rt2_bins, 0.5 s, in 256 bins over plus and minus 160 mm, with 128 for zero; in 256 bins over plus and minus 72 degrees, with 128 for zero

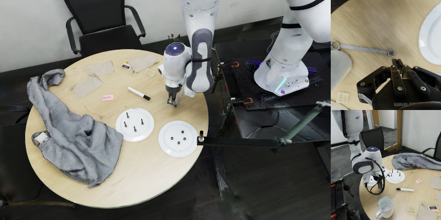R 414 -59 53, -1 -1 -100, 39 92 -1, 11. Camera 546 524 925, -9 -53 -85, -99 16 0

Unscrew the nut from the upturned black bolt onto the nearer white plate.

0 124 126 116 127 128 124 255
